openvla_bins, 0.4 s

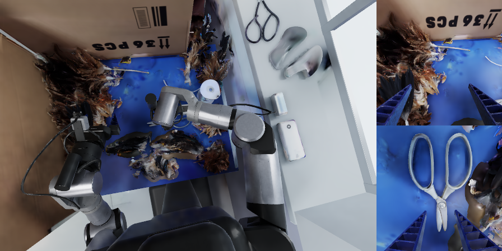R -111 -30 870, -9 9 99, 24 97 -7, 52. L -339 -38 707, -7 -77 63, 100 -4 6, 103. Camera 919, 8 -9 -99

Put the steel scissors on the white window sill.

127 129 141 128 128 128 124 128 128 128 128 128 128 255
